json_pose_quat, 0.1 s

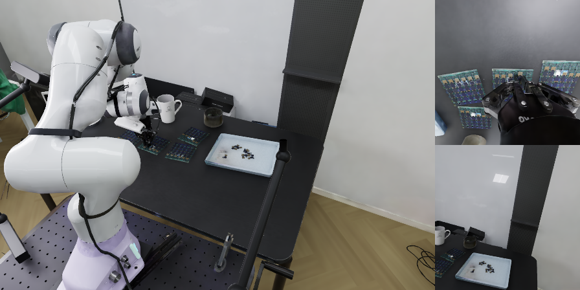R 555 280 20, 0 0 -100, 9 100 0, 17. Camera -285 -437 862, 71 31 -63, 39 -92 -1
{"arm": {"position": [0.555, 0.280, 0.020], "rotation": [0.001, -0.046, -0.999, -0.002], "gripper": 0.017}}

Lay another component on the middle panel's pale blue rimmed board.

{"arm": {"position": [0.559, 0.275, 0.026], "rotation": [0.005, -0.055, -0.998, 0.000], "gripper": 0.000}}
